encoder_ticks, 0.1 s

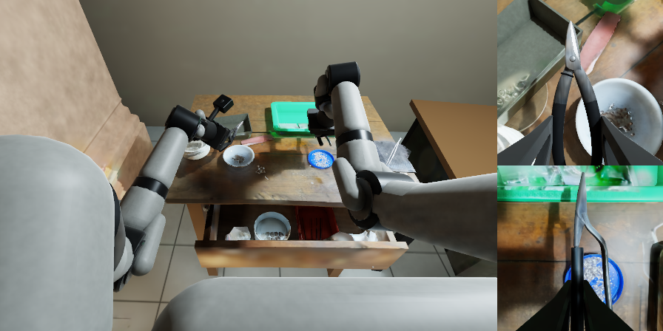R joints -26 -15 8 -79 -20 85 -11, 651 -158 96, 38 0 -92, 0 -100 0, 10. L joints -16 16 -11 -96 -12 51 -45, 652 130 76, 52 -44 -73, -66 -75 -2, 40. Torso joints 681. Base. Camera 62 57 574, 69 0 -72, 0 -100 0
1747,1876,2140,1147,1819,3012,1918,10,1870,2226,1928,950,1916,2632,1533,40,681,0,0,2048

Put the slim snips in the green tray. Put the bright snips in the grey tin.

1747,1876,2140,1147,1819,3012,1919,0,1870,2226,1928,950,1916,2632,1534,29,681,10,1,2048
